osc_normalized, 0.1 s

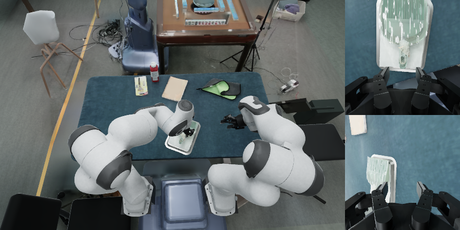R 348 -295 162, 17 55 -82, -25 -78 -58, 55. L 285 -19 163, -1 0 -100, -31 -95 0, 50. Camera -157 41 1217, 48 0 -88, 0 -100 0

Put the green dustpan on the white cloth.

[0.000, 0.000, 0.000, 0.000, 0.000, 0.000, -0.29, 0.001, -0.002, 0.001, 0.000, 0.000, 0.000, -0.17]
